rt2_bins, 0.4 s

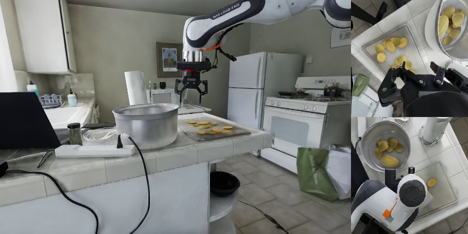R 727 54 135, 6 3 -100, 81 58 7, 83. Camera 219 692 243, 67 -71 -21, -73 -68 -3

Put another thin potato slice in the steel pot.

0 121 108 99 126 134 144 12
